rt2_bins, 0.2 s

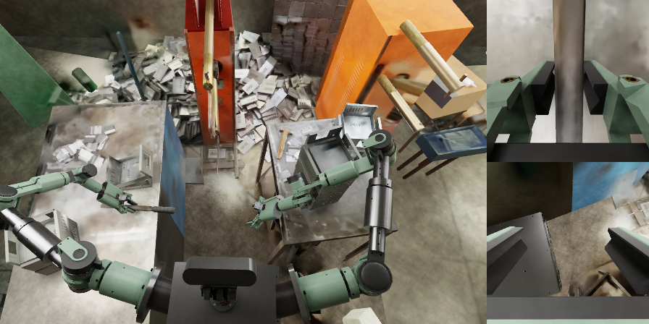R 325 -82 128, 9 55 -83, 96 -25 -7, 73. L 394 519 -17, -8 -46 -88, -100 6 6, 26. Camera -104 -48 1385, 49 1 -87, 3 -100 1

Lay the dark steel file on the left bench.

0 128 128 128 128 128 128 0 129 175 130 130 123 134 255
